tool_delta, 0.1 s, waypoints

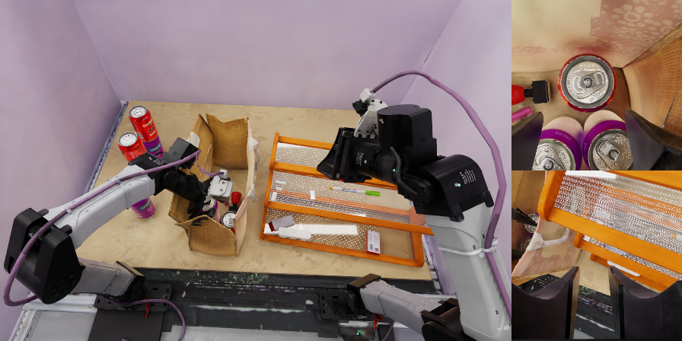R 167 491 342, -38 62 69, 92 35 20, 26. L -85 712 335, 74 65 -14, -16 -3 -99, 75. Camera 860, 2 83 55, 100 -2 0

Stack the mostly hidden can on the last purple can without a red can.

R502501500499500500499 L498501503498498499499
